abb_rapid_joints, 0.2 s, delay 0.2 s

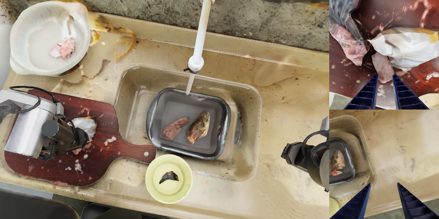R joints -60 -119 57 -101 -110 69 -71, 316 -504 280, 24 -7 -97, -25 -97 1, 57. L joints -80 58 -73 -130 83 83 -31, 241 105 138, 0 0 -100, 48 -88 0, 30. Camera 198 -178 962, 26 4 -97, 20 -98 1
T_ROB_R: MoveAbsJ [-59.9,-118.8,57.4,-101.3,-110.1,69.3,-70.9], vmax, fine, tool0;
T_ROB_R: g_MoveTo 56.8;
T_ROB_L: MoveAbsJ [-80.2,58.3,-73.0,-130.3,83.0,82.6,-31.0], vmax, fine, tool0;
T_ROB_L: g_MoveTo 29.7;

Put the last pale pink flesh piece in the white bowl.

T_ROB_R: g_MoveTo 57.1;
T_ROB_L: MoveAbsJ [-82.2,60.4,-70.7,-131.7,87.1,83.9,-30.9], vmax, fine, tool0;
T_ROB_L: g_MoveTo 28.8;
